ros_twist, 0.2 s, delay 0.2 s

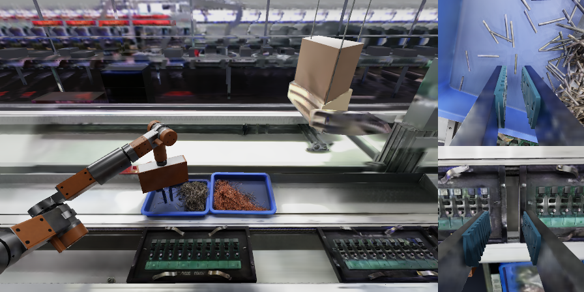R 394 -682 111, 26 0 -96, 0 -100 0, 33. L 607 187 38, 0 1 -100, 40 -92 -1, 14. Base. Camera 53 2 607, 85 -1 -53, -1 -100 0

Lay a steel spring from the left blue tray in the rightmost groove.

right_twist: {linear: {x: 0.000, y: 0.000, z: 0.000}, angular: {x: 0.00, y: 0.00, z: 0.00}}
right_gripper: {position: 0.034}
left_twist: {linear: {x: 0.001, y: -0.002, z: -0.014}, angular: {x: -0.01, y: 0.00, z: 0.00}}
left_gripper: {position: 0.014}
cmd_vel: {linear: {x: 0.000, y: 0.000}, angular: {z: 0.00}}
